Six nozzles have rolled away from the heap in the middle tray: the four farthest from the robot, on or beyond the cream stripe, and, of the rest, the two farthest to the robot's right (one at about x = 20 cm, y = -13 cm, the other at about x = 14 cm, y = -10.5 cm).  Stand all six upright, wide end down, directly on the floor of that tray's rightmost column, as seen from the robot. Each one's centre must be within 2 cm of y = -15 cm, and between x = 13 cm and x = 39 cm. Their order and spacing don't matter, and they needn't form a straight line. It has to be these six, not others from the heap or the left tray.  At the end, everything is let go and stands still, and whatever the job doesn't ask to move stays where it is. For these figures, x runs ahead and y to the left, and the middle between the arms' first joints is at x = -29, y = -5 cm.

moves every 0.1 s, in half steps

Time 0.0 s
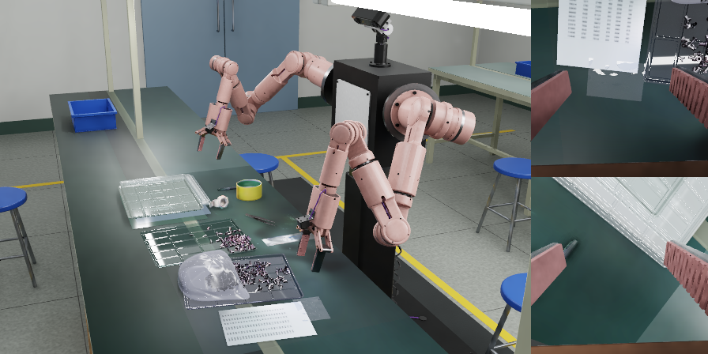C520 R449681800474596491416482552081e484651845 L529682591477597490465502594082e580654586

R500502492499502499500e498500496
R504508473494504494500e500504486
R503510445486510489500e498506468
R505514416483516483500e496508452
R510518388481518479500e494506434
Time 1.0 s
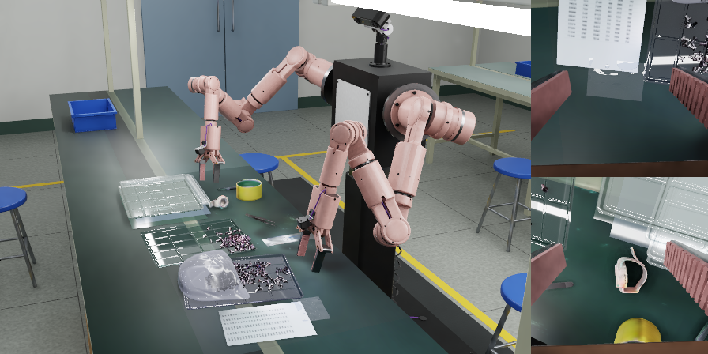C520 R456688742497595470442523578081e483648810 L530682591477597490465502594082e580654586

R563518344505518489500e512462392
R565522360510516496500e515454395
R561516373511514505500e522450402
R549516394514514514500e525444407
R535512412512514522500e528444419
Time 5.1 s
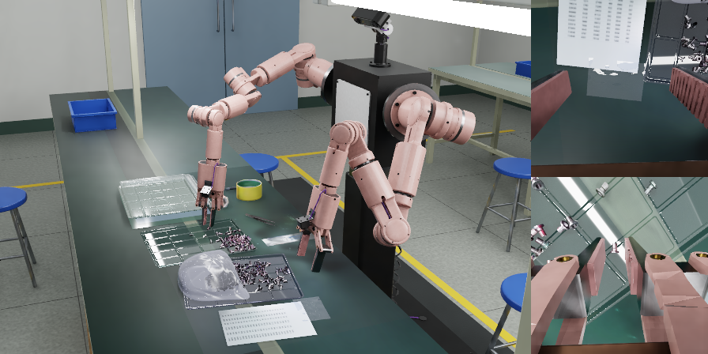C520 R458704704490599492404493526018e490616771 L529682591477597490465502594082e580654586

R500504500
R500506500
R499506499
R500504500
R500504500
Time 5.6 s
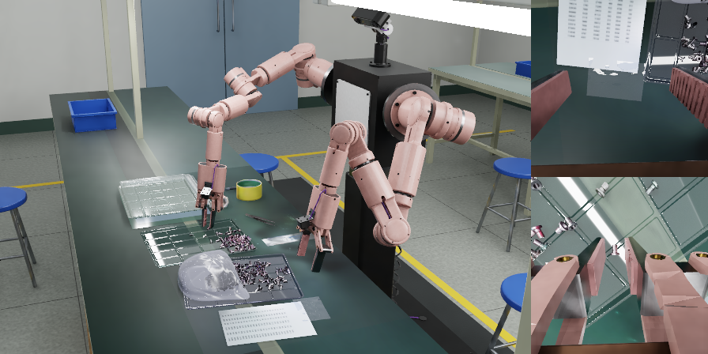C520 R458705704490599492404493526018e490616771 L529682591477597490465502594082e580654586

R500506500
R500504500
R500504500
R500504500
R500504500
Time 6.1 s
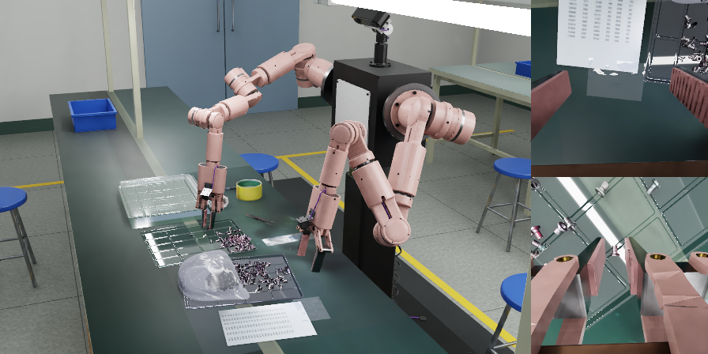C520 R458706704490599492404493526018e490616771 L529682591477597490465502594082e580654586

R500504500
R500504500
R500504500
R500504500
R500506500
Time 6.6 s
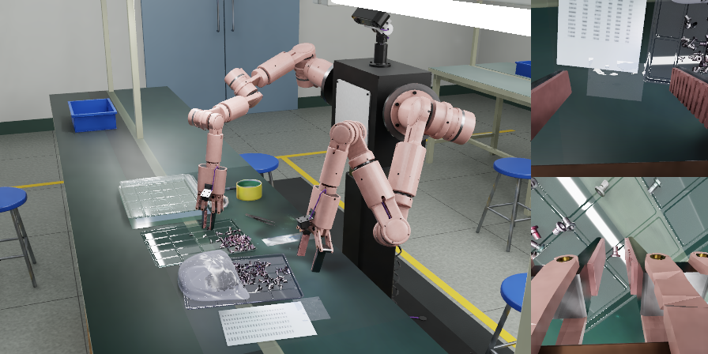C520 R458707704490599492404493526018e490616770 L529682591477597490465502594082e580654586

R500506500
R500504500
R499504501
R500504500
R500504500
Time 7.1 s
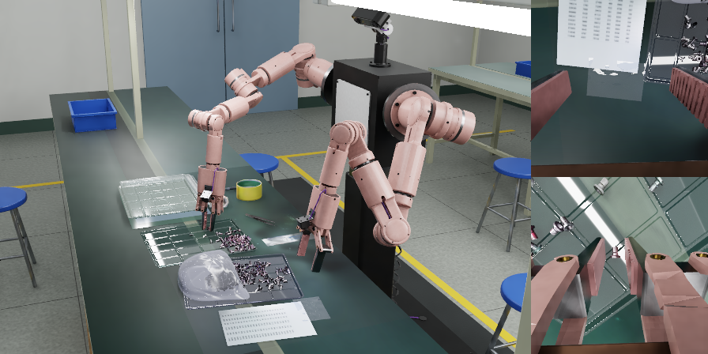C520 R458708704490599492404493526018e491616770 L529682591477597490465502594082e580654586

R500504500
R500500500
hold
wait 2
R500498500
R500496503
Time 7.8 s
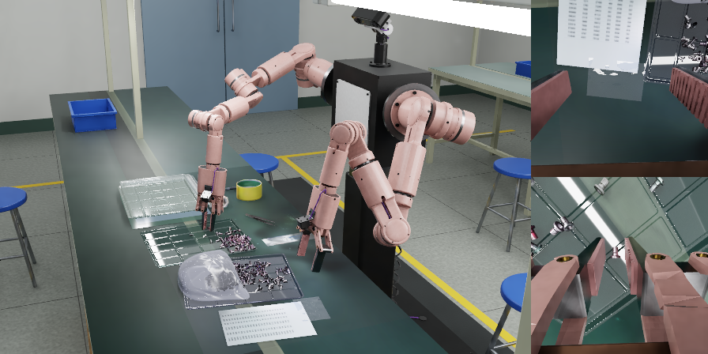C520 R458708704490599492404493526018e491616770 L529682591477597490465502594082e580654586

hold
hold
hold
hold
R500498500500500500483
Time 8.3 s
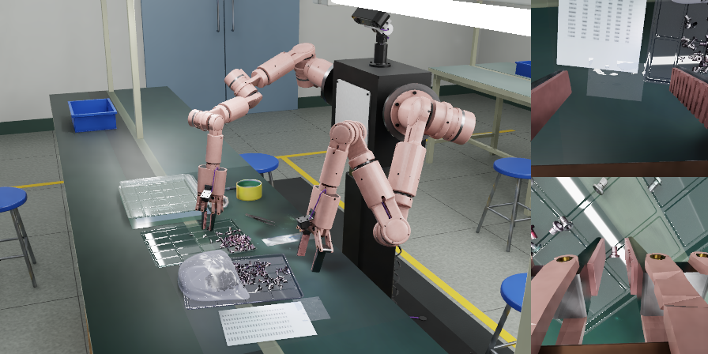C520 R458708704490599491404493526013e490617771 L529682591477597490465502594082e580654586

R501498499500500500483
R499500499500500500493
R500500500500500500494
R500498500500500500494
R500500500500500500494
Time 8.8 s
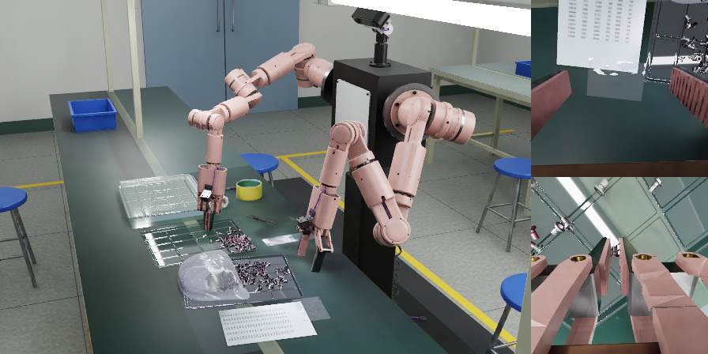C520 R458708704490599491404493526008e490617771 L529682591477597490465502594082e580654586

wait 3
R500494500
R500490500
R499484499
R499476499
R497476500490504507494
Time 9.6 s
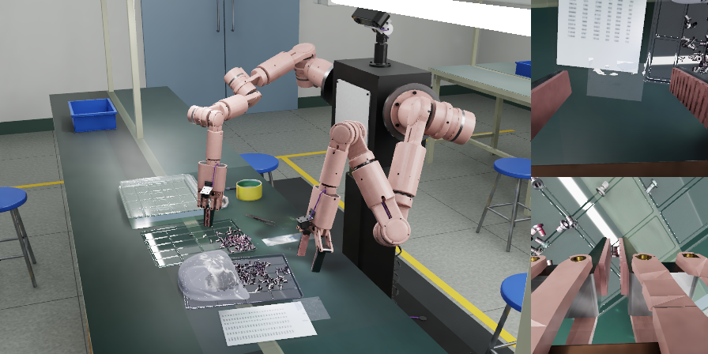C520 R458703703489599490404492528008e489617773 L529682591477597490465502594082e580654586

R493480499482510513494
R484486499467516523494
R489492503471514519494
R492500514465514525494
R480496506444528538494
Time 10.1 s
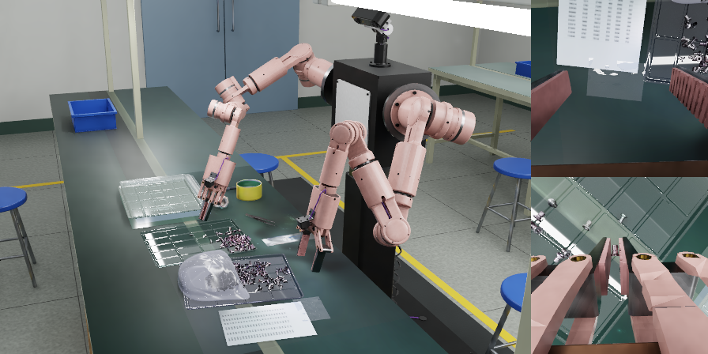C520 R453699703464585463414484548008e480634797 L529682591477597490465502594082e580654586

R482504510439530541494
R486504509437530542494
R489506512440532540494
R485508507447528538494
R502516504467516521494
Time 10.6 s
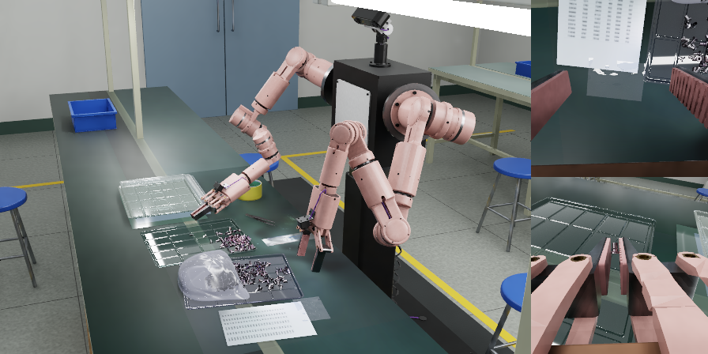C520 R448699705426537444437491577008e496659814 L529682591477597490465502594082e580654586

R502520507469516520494
R496510504472514518494
R509526503485506510494
R496522502482510513494
R501518499489506509494
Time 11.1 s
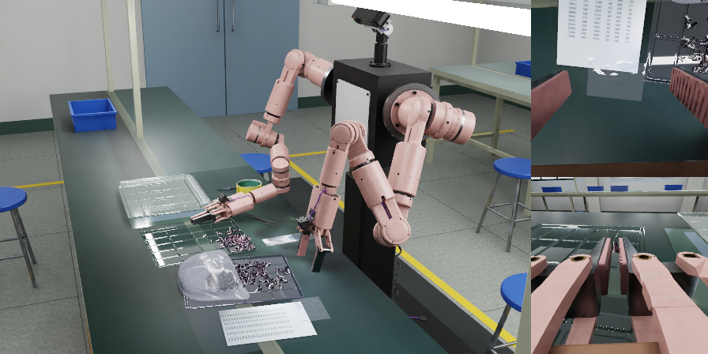C520 R446703706416514447447500585007e511667811 L529682591477597490465502594082e580654586

R507518498
R503508500
hold
hold
hold
R500502500
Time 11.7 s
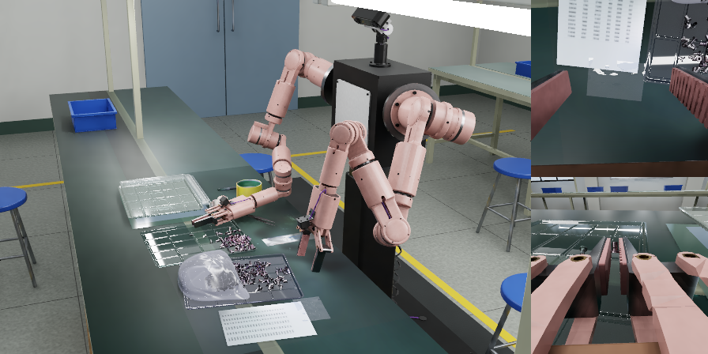C520 R447705706416514447447500585007e513668809 L529682591477597490465502594082e580654586

R500504500
R500504500
hold
R500502500
R500504500
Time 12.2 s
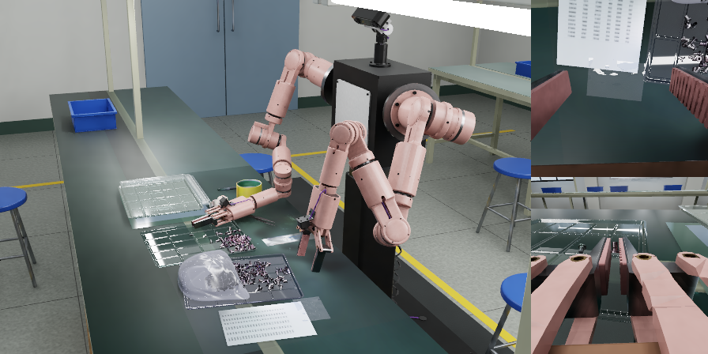C520 R447705706416513447447501585007e513668809 L529682591477597490465502594082e580654586

R500504500
R500504500
R500504500
R500504500
R500504500
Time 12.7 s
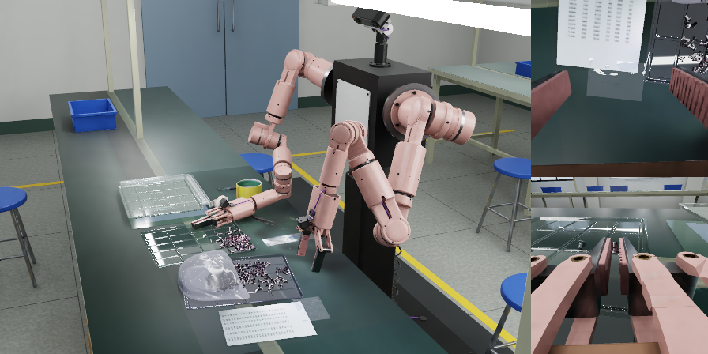C520 R447706706416513447447500585007e513668809 L529682591477597490465502594082e580654586

R500504500
R500504500
R500500500
R500500500
hold
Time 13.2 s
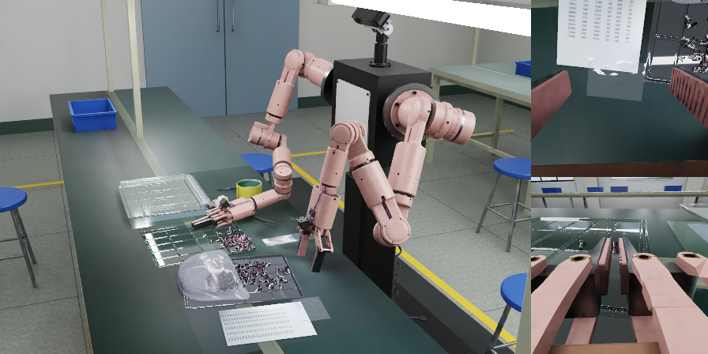C520 R447706706416513447447500585007e513668808 L529682591477597490465502594082e580654586

hold
R500500500500500500514
R500500500500500500513
R500500500500500500511
hold
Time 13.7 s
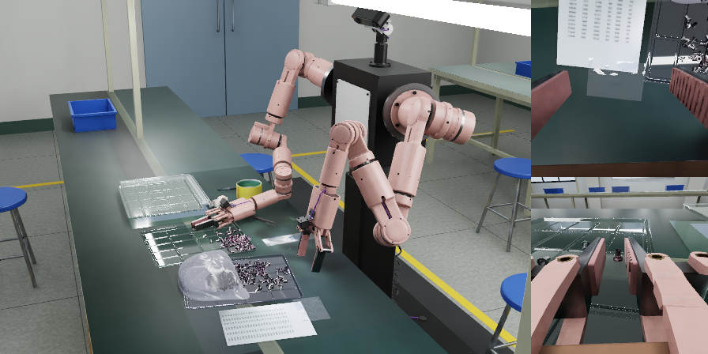C520 R447706705417513446446501584018e513668808 L529682591477597490465502594082e580654586

hold
hold
R500496500
R500490500
R500482500
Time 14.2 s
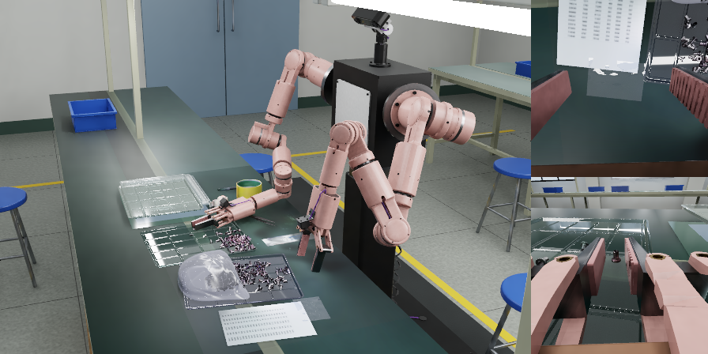C520 R447705705416513447446500584019e512667809 L529682591477597490465502594082e580654586

R499476501
R500466500
R501456499503498500500
R513468498521486492500
R523478497537476488500
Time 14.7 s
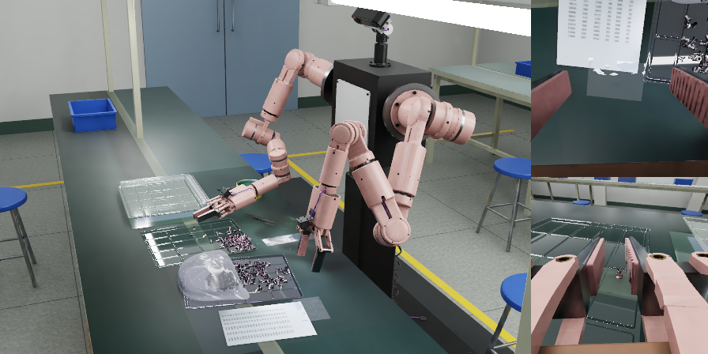C520 R450698705421524443440492580019e505665814 L529682591477597490465502594082e580654586

R528486497548468482500
R521494498537474488500
R523490497541470486500
R523500499537476488500
R522486494541472486500
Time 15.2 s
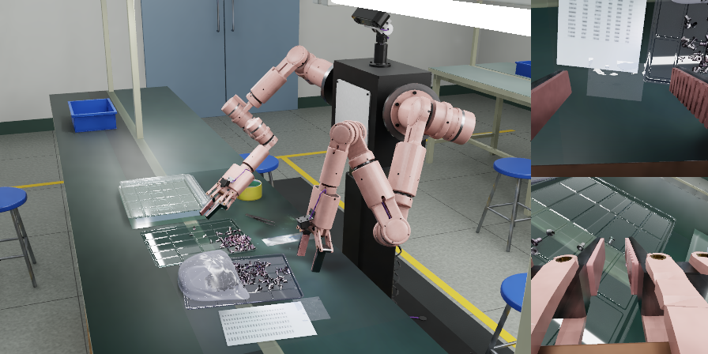C520 R457698705443557441420476554019e484649814 L529682591477597490465502594082e580654586

R524500498535476489500
R522486494542470485500
R548504499572452474500
R548494493576450473500
R549496489572452474500
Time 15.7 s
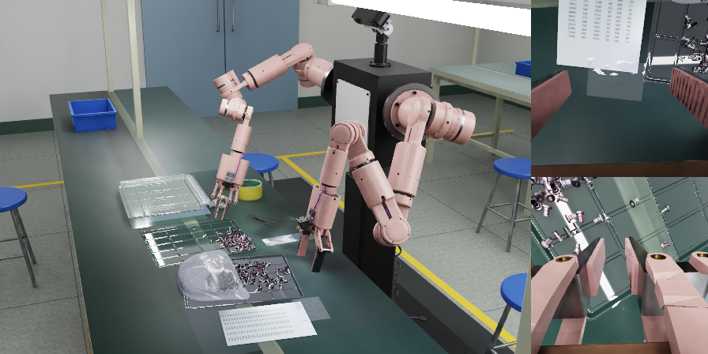C520 R467699705473590467404474508019e476627797 L529682591477597490465502594082e580654586

R544508492565458476500
R531502494536476485500
R528506494521486490500
R518518498525484491500
R515514495514492494500
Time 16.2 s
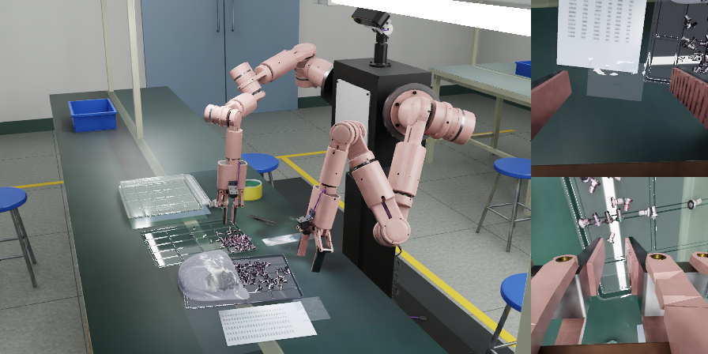C520 R475703705492600501403493475019e493613768 L529682591477597490465502594082e580654586

R508512500
R501508499
R501508499
R500506500
hold
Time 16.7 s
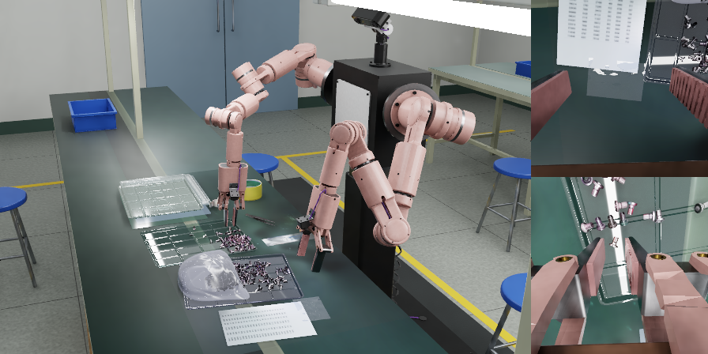C520 R475704704493600501403493476019e496613766 L529682591477597490465502594082e580654586

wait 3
R500502500
R503504500
R503504500
R500504500
R500504500
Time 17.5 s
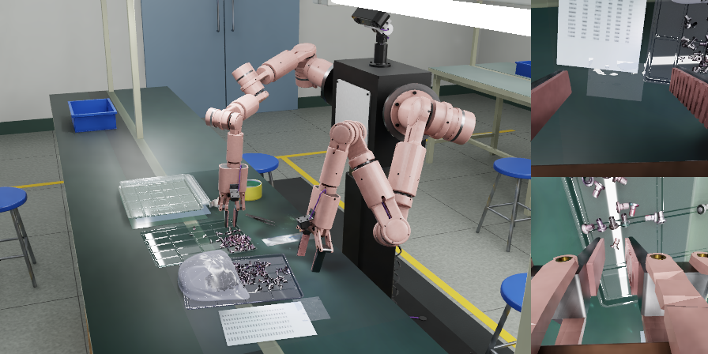C520 R476705704493600501403493475019e496613766 L529682591477597490465502594082e580654586

R501504499
R500504500
R500504500
R500504500
R500506500
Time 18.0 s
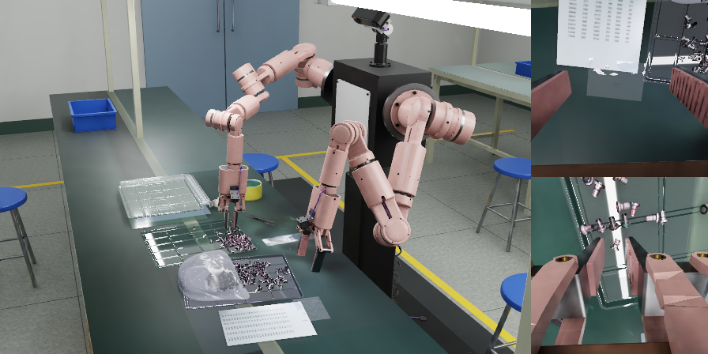C520 R476706704493600501403493475019e496613766 L529682591477597490465502594082e580654586

R500506500
hold
R500504500
hold
R500504500
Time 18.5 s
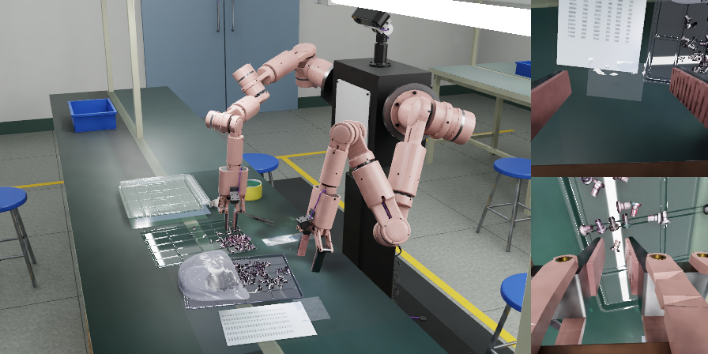C520 R476707704493600501403493475019e497614765 L529682591477597490465502594082e580654586

R500504500
R500504500
R500504500
hold
R500504500
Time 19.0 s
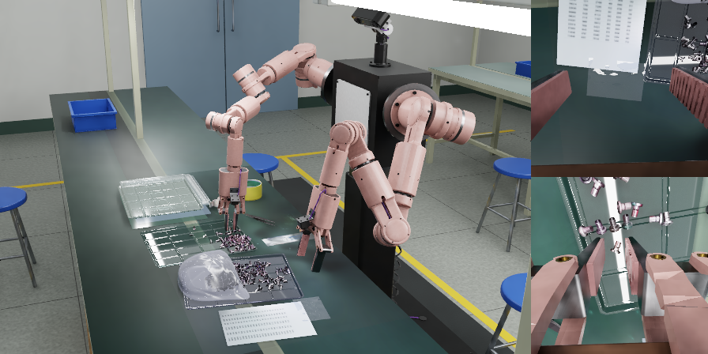C520 R476708704493600501403493475019e497614765 L529682591477597490465502594082e580654586

R500504500
R500500500
hold
R500500500
R499498501
hold
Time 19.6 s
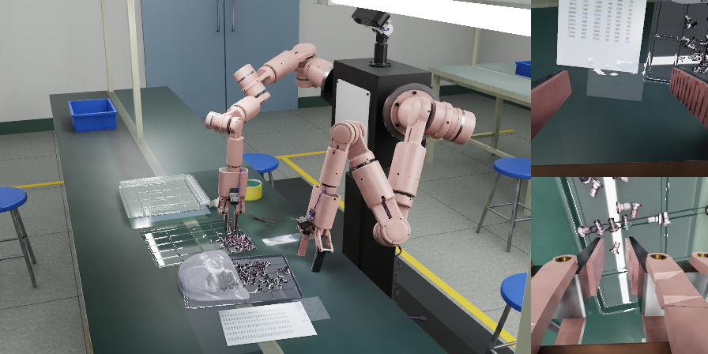C520 R475708704493600501403493475019e497614765 L529682591477597490465502594082e580654586

hold
hold
R500500500500500500481
R500498500500500500481
R500500500500500500492
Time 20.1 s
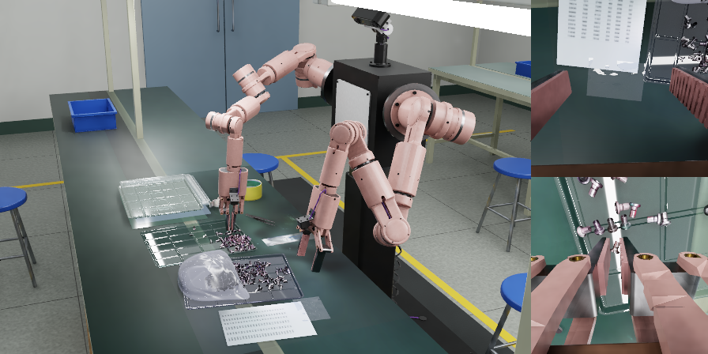C520 R475708704492600501403493475009e497614765 L529682591477597490465502594082e580654586

R500500500500500500493
R500498500500500500493
R500500500500500500493
R500496500
R500490500
R500482500
R500476500
R497468500
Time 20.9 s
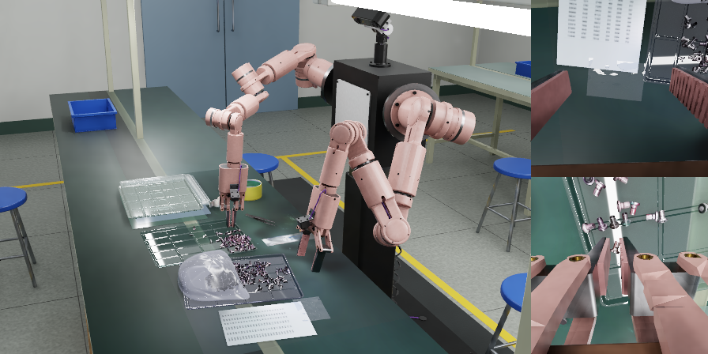C520 R476704705493600501403493475009e494614768 L529682591477597490465502594082e580654586

R497460500499500501493
R487468499479514508493
R477476501461526515493
R464494515444540524493
R455498510430548530493
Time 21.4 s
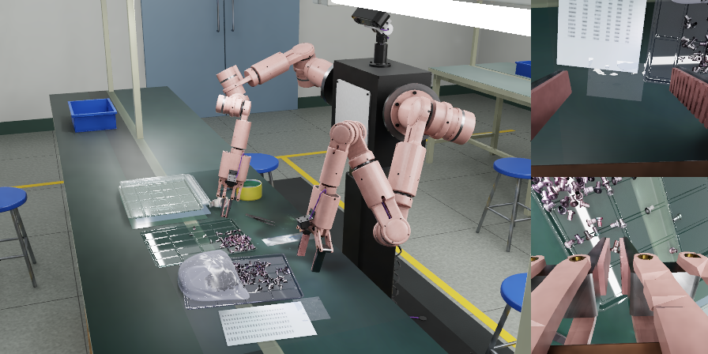C520 R470696703475592471403476507009e479623789 L529682591477597490465502594082e580654586

R456502514424550530493
R459500514424550530493
R458508518426554529493
R468510511434546528493
R489508506457528517493
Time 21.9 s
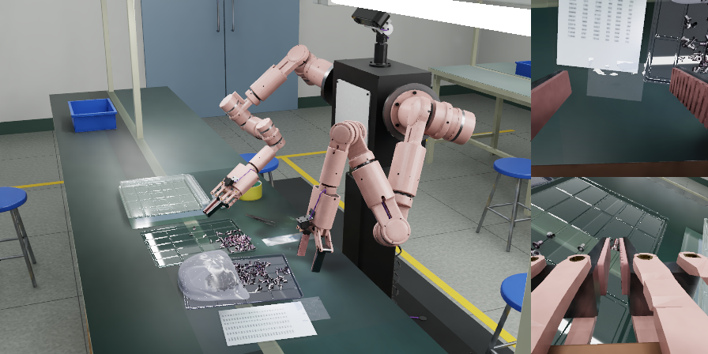C520 R457695705434550444427476564009e483647810 L529682591477597490465502594082e580654586

R489518506455530518493
R466524509440544523493
R493528507462526514493
R503528503482512507494
R489530503476516510494
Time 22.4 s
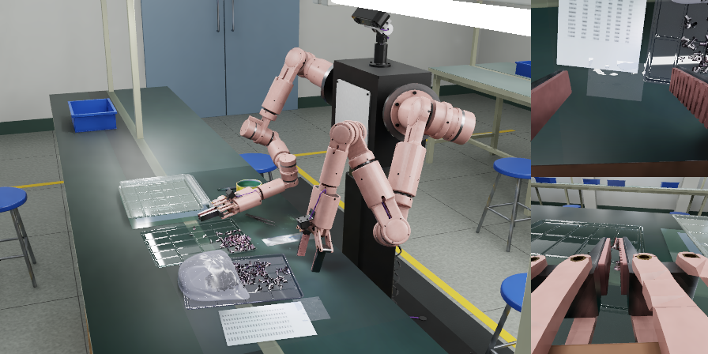C520 R452701707414516451450497587008e506664807 L529682591477597490465502594082e580654586

R496530502487510505494
R503520497
R500510500
hold
hold
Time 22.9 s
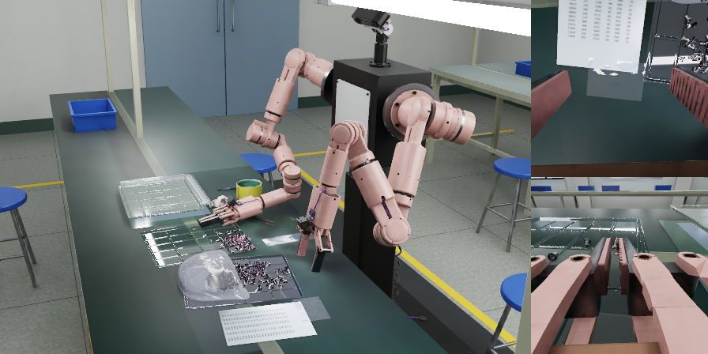C520 R452705707413514453452499588008e511665803 L529682591477597490465502594082e580654586

hold
R500500500
R500504500
R500504500
hold
R500504500
R500504500
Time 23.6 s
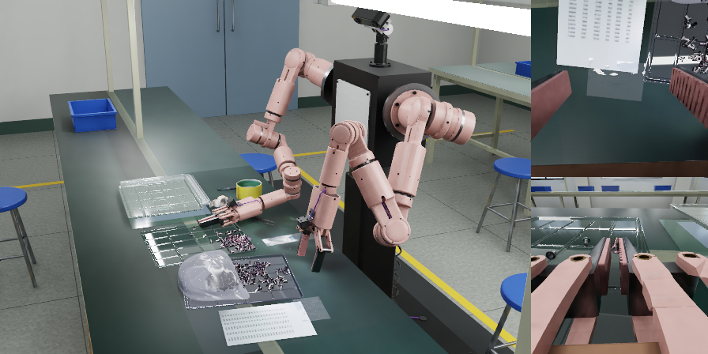C520 R452705707413514453452499588008e511665803 L529682591477597490465502594082e580654586

R500504500
hold
R500504500
R500504500
R500500500
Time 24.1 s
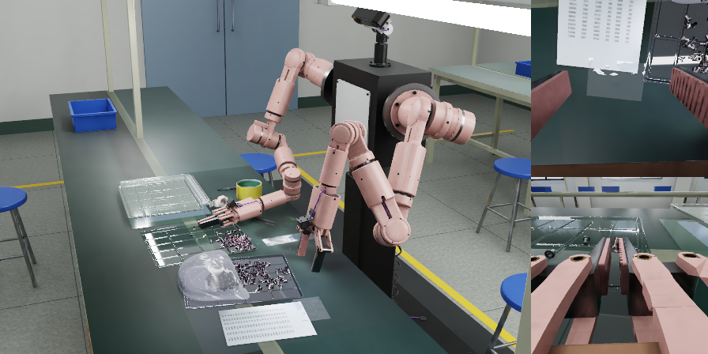C520 R451706707413513453452499588008e512665803 L529682591477597490465502594082e580654586

hold
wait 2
R500500500500500500514
R500500500500500500512
R500500500500500500509
hold
